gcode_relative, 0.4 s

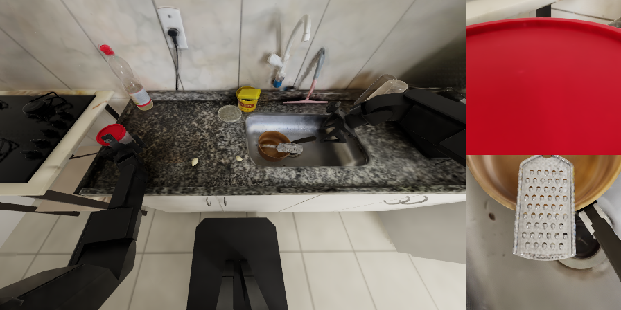R 564 -356 94, 14 45 -88, 94 -35 -3, 75. L 570 520 46, 77 63 -11, 64 -77 0, 97. Base. Camera 219 24 520, 50 0 -87, -1 -100 0

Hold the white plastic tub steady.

T1 G91 G1 X0.0 Y0.0 Z0.0 A0.0 B0.0 C0.0 S75.9
T2 G91 G1 X-0.2 Y2.3 Z0.7 A-0.2 B0.0 C0.1 S98.5
